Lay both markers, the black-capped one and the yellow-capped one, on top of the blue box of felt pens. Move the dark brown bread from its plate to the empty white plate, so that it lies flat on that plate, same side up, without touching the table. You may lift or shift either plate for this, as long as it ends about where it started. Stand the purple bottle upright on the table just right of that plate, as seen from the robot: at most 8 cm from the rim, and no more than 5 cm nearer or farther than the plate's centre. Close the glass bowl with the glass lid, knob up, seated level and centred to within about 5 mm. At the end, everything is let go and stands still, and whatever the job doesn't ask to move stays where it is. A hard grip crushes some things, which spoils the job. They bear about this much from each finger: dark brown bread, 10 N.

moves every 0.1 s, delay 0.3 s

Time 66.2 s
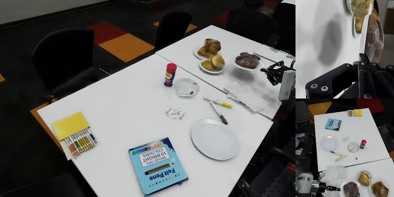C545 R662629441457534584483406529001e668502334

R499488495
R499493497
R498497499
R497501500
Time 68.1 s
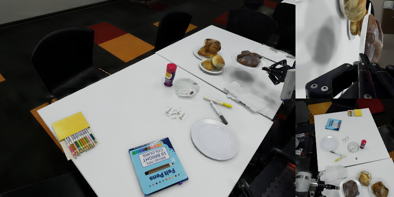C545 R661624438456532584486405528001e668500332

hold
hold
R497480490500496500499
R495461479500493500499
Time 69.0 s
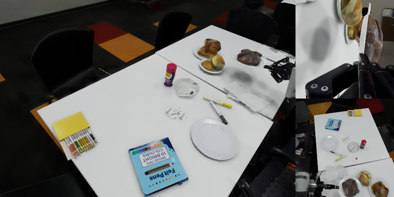C545 R660618435447533578482406527001e667496328

R487488449501484501499
R487492448500483501499
R486493448501482501499
R486492453501484501499
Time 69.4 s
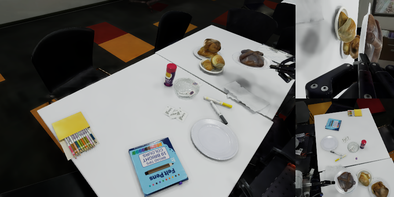C545 R657613422435534568476406524001e666491323

R485493453501483501499
R484494452501482501499
R485494456502484501499
R484496456503483501499
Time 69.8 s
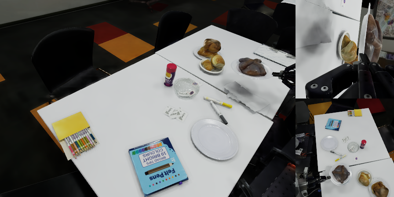C545 R653615409423535554472406521001e668490321

R482498454503482501499
R483498458504483501499
R482501457504482501499
R480503456504481501499
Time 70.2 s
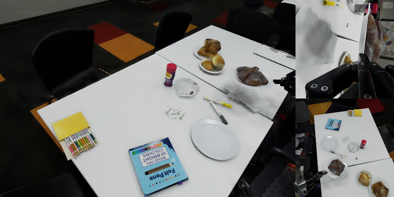C545 R649617397415536538468407517001e668490321

R481504460504483501499
R479506459504482502499
R476507458504481502499
R476506460504482502499
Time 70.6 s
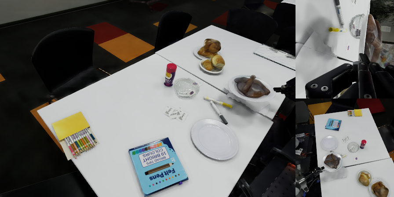C545 R644619385410537521465407511001e669490321

R474507460504482502499
R474506461504483502499
R475505462504484502499
R479503470504487503499
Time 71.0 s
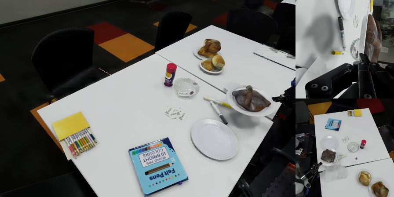C545 R638623374407537504463407505001e668492323

R481503475504489503499
R484503479504490503499
R485503481504491502499
R486502484504492502499
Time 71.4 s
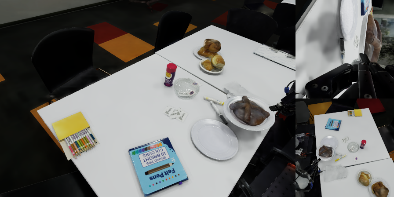C545 R634626365408538492462407501001e667493325

R487501486504493502499
R488501488504494502499
R489501489504494502499
R490502489504495502499
